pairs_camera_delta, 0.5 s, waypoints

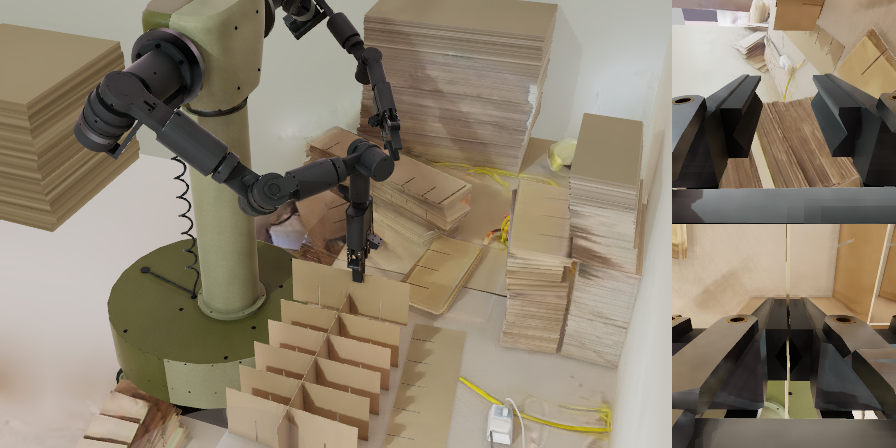R 55 122 1935, 1 82 57, -34 53 -78, 1. L 160 -196 2137, 16 85 -50, -8 52 85, 33. Camera 1388, 0 -83 -56

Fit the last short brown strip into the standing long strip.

R: position x=-1 y=+8 z=+6 rotation rx=+0.4 ry=-0.2 rz=-0.5 grip=-1 | L: position x=+0 y=+0 z=+0 grip=+2
